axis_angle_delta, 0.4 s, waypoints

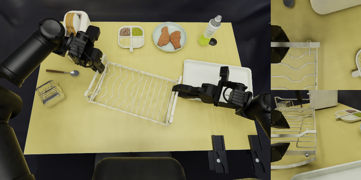R 401 -202 114, 28 77 -58, -26 -52 -82, 34. L 512 173 113, 4 -2 -100, -30 -95 0, 10. Camera 152 -2 870, 32 -1 -95, 0 -100 1

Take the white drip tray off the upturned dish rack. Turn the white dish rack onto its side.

right position: 0.2 0.1 0.1; rotation: -0.97 -0.23 -0.08 0.6; gripper: 0.0
left position: 0.0 0.0 0.0; rotation: -0.90 -0.22 -0.39 0.3; gripper: 0.0
